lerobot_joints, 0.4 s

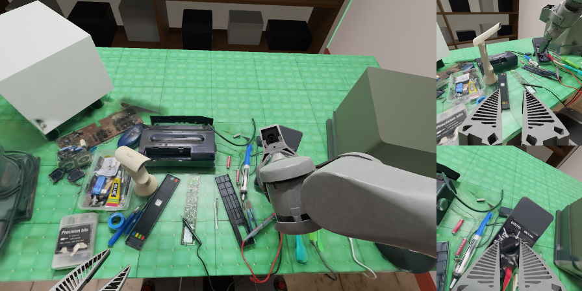R joints 26 -15 -135 -80 149 -23 -50, 694 -147 84, 54 -24 -81, 12 -93 36, 37. L joints 126 34 -31 -145 -36 42 -25, 451 220 119, 76 -46 -45, -52 -85 -1, 45. Camera 416 44 620, 53 -5 -85, -2 -100 5
{"right_j1.pos": 25.6, "right_j2.pos": -15.1, "right_j3.pos": -135.3, "right_j4.pos": -80.5, "right_j5.pos": 148.7, "right_j6.pos": -23.0, "right_j7.pos": -50.5, "right_grip.pos": 31, "left_j1.pos": 126.4, "left_j2.pos": 34.4, "left_j3.pos": -30.9, "left_j4.pos": -144.7, "left_j5.pos": -36.0, "left_j6.pos": 41.8, "left_j7.pos": -24.5, "left_grip.pos": 38}

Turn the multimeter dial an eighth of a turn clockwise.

{"right_j1.pos": 24.0, "right_j2.pos": -18.8, "right_j3.pos": -133.2, "right_j4.pos": -86.2, "right_j5.pos": 160.2, "right_j6.pos": -0.4, "right_j7.pos": -56.3, "right_grip.pos": 27, "left_j1.pos": 126.4, "left_j2.pos": 34.4, "left_j3.pos": -30.9, "left_j4.pos": -144.7, "left_j5.pos": -36.0, "left_j6.pos": 41.8, "left_j7.pos": -24.5, "left_grip.pos": 38}
